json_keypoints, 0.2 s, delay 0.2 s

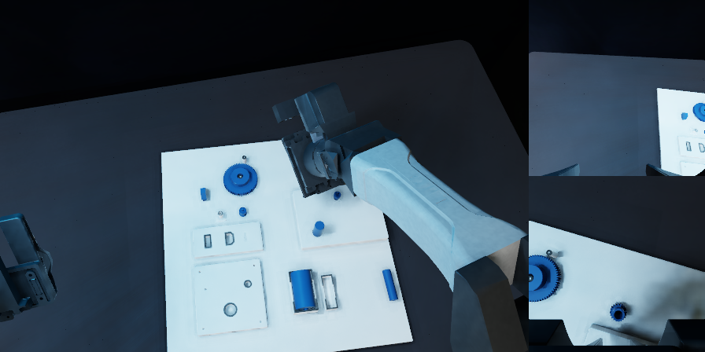R 442 -163 49, 44 8 -89, 18 -98 0, 30. L 339 247 244, 77 -1 -64, 0 -100 1, 73. Camera 152 -4 769, 41 -10 -91, -23 -97 0
{"right": {"points": [389.4, -171.9, 156.4, 437.9, -137.9, 49.0, 447.0, -187.3, 49.2]}, "left": {"points": [246.7, 248.0, 321.3, 338.8, 200.5, 244.9, 338.7, 293.8, 243.9]}}

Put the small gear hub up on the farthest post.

{"right": {"points": [395.4, -174.0, 160.3, 450.9, -137.4, 57.3, 460.5, -187.0, 57.2]}, "left": {"points": [246.7, 248.0, 321.4, 338.7, 200.5, 244.8, 338.7, 293.8, 243.8]}}
